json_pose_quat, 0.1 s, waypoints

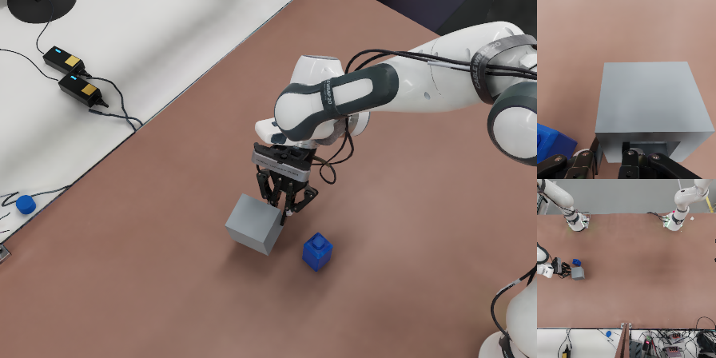R 543 68 94, -16 55 -82, 97 22 -4, 21. Camera 175 534 1227, 33 -39 -86, -76 -64 0
{"arm": {"position": [0.543, 0.068, 0.094], "rotation": [0.247, -0.600, -0.741, -0.173], "gripper": 0.021}}

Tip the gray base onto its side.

{"arm": {"position": [0.542, 0.093, 0.068], "rotation": [0.303, -0.569, -0.727, -0.236], "gripper": 0.000}}
